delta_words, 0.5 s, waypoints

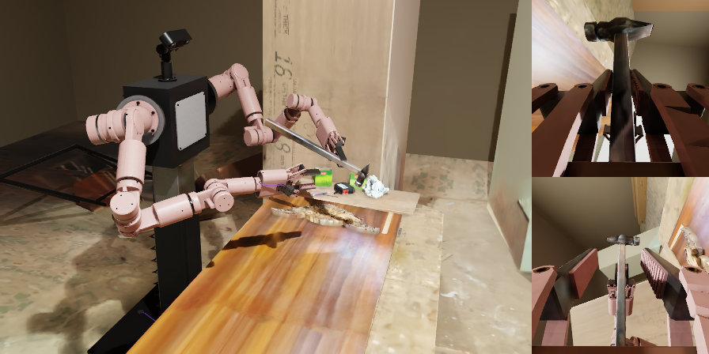R 150 573 1551, 91 6 41, -20 93 31, 49. L 251 555 1683, 24 38 -89, 21 -92 -33, 20. Camera 888, 0 34 94, 100 0 0

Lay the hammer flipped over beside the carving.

R left 2 tipaway 0 open 1 L left 2 down 6 near 3 tipaway 1 close 20
